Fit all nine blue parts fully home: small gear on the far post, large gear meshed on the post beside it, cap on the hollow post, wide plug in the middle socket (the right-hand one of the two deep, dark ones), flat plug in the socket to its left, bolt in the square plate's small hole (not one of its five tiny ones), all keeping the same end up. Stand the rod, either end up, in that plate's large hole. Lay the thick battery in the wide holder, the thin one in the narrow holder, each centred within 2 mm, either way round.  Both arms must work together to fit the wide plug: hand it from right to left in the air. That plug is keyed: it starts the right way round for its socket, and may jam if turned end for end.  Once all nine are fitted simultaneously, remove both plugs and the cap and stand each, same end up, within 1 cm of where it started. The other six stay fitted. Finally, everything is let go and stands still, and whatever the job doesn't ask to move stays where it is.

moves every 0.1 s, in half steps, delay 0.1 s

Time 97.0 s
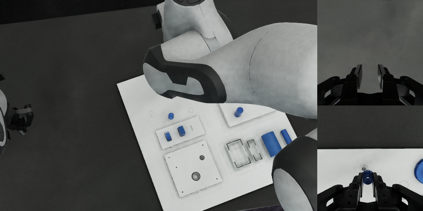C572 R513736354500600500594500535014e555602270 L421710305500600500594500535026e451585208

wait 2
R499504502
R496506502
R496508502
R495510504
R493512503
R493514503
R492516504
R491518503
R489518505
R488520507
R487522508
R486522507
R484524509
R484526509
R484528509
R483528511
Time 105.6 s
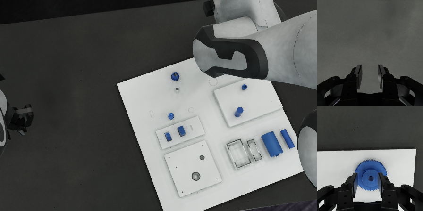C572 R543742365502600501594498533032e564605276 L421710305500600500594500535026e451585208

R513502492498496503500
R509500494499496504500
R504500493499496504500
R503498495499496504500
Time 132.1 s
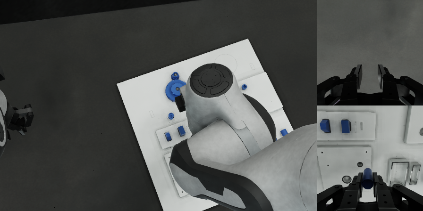C572 R528733300511599488593494536015e564587238 L421710305500600500594500535026e451585208

R479490445492502497490
R489490459
R496496466
R497500472
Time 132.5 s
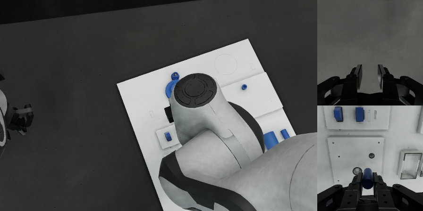C572 R524733294513598485593493536015e563587236 L421710305500600500594500535026e451585208

R498504470
R496508471496502499490
R494510469
R493512471
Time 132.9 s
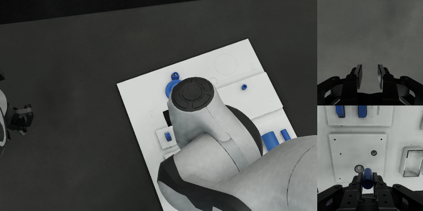C572 R524734292514598485593493536015e563587236 L421710305500600500594500535026e451585208

R493512474
R494512479
R496510485
R496508488
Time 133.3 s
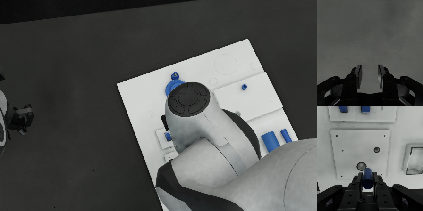C572 R523734290515598484593492536015e562587236 L421710305500600500594500535026e451585208

R496508488
R496508488
R497508491
R499506494
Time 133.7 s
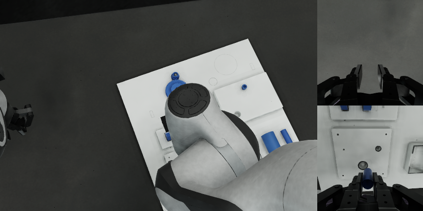C572 R523735289514598483593493535015e562587236 L421710305500600500594500535026e451585208

R501504498
R502504501
R502502504
R502502504
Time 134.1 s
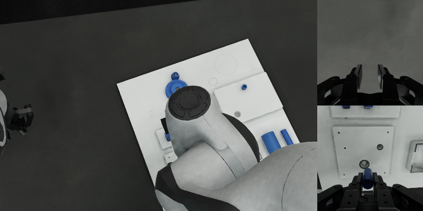C572 R523735288513598483593493535015e562587236 L421710305500600500594500535026e451585208

hold
hold
hold
hold
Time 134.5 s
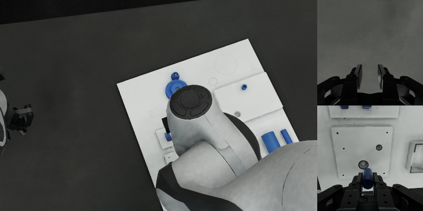C572 R523735289513598483593493535015e562587236 L421710305500600500594500535026e451585208

hold
R497504501
R494510501
R493516500
